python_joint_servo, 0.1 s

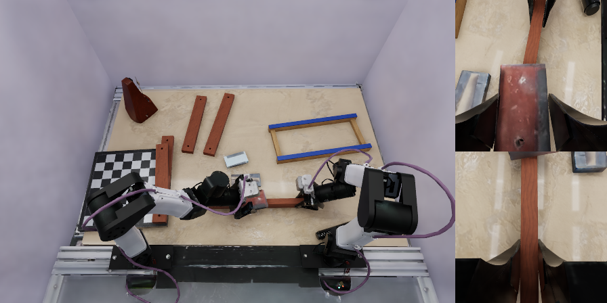R joints -11 88 32 -48 -55 -110, 178 -216 31, 1 83 -55, 100 0 2, 20. L joints -57 95 31 36 20 12, 175 -57 62, 17 -88 -44, -98 -18 -3, 63. Camera -159 -1 963, 51 2 -86, 0 -100 -3
right.servo_j([-0.195, 1.536, 0.551, -0.837, -0.961, -1.918])
right.gripper.move(0.020)
left.servo_j([-1.000, 1.656, 0.548, 0.621, 0.343, 0.209])
left.gripper.move(0.063)

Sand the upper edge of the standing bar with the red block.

right.gripper.move(0.000)
left.servo_j([-1.056, 1.795, 0.713, 0.544, 0.293, 0.179])
left.gripper.move(0.022)
